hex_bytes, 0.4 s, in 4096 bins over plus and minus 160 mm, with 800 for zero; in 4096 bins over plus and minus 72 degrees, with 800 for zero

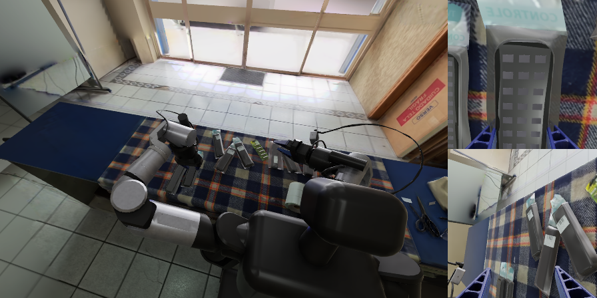R 236 586 477, -59 34 73, 49 87 -1, 55. L -151 720 438, 7 99 12, 99 -5 -15, 41. Camera 800, 0 79 61, 100 0 0

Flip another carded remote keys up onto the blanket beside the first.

8008008008008008007506F16EBA0982780D86FFFF
